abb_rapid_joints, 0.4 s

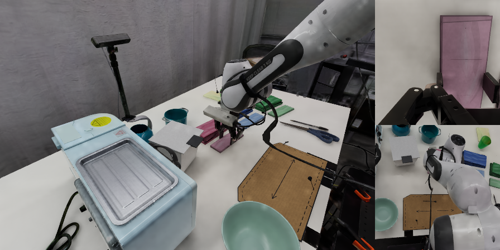R joints 14 39 -17 -104 16 140 84, 646 -26 15, 0 0 -100, 99 -11 0, 55. Camera 347 580 523, 55 -63 -55, -76 -65 0
MoveAbsJ [13.5,39.1,-16.8,-104.1,16.4,140.5,83.6], vmax, fine, tool0;
g_MoveTo 55.1;

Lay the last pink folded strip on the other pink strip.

MoveAbsJ [13.6,38.6,-16.9,-104.6,16.3,140.4,83.7], vmax, fine, tool0;
g_MoveTo 68.3;
